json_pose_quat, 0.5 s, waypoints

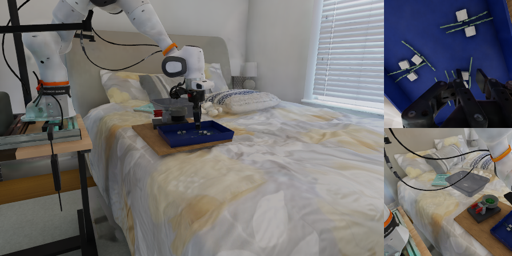R 586 -299 64, 7 0 -100, 44 90 3, 29. Camera 164 -1309 344, 35 90 -25, 93 -36 0
{"arm": {"position": [0.586, -0.299, 0.064], "rotation": [0.035, 0.229, 0.973, 0.006], "gripper": 0.029}}

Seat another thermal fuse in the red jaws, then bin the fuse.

{"arm": {"position": [0.591, -0.302, 0.050], "rotation": [0.036, 0.229, 0.973, 0.005], "gripper": 0.028}}
